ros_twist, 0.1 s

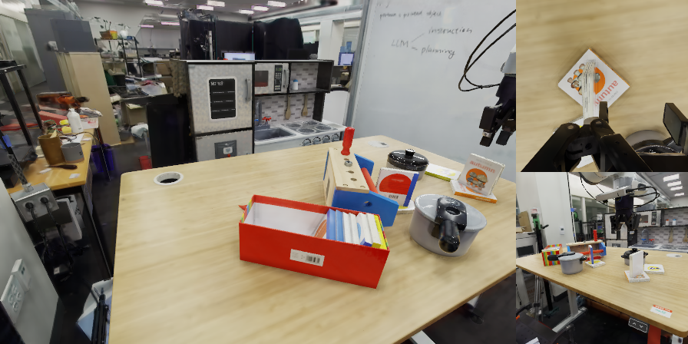R 472 -236 179, -1 3 -100, 26 97 3, 56. Camera 249 639 392, 77 -46 -45, -51 -86 2

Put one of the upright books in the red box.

twist: {linear: {x: 0.010, y: -0.057, z: -0.031}, angular: {x: -0.05, y: -0.03, z: 0.00}}
gripper: {position: 0.056}
